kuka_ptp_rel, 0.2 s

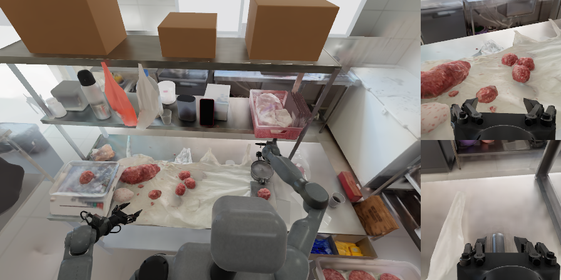R joints 28 53 -71 55 119 -38 30, 798 -314 65, 59 -4 -80, -7 -100 0, 52. L joints 133 -48 -113 -123 -53 34 49, 302 439 192, 76 -33 -56, -40 -92 -1, 83. Camera -116 35 1145, 70 2 -72, 5 -100 1

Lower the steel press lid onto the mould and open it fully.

R: PTP_REL {A1 1.76, A2 4.54, A3 -7.63, A4 -7.65, A5 4.33, A6 -2.04, A7 -5.14}
R: GRIP(49.9)
L: GRIP(83.8)
